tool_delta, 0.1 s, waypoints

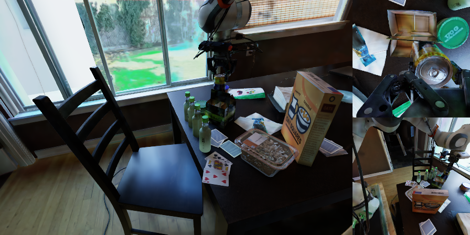R 189 303 800, 0 100 0, -75 0 66, 59. Camera 514, -4 53 84, 100 8 0

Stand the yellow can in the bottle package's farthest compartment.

R499501528500499499460
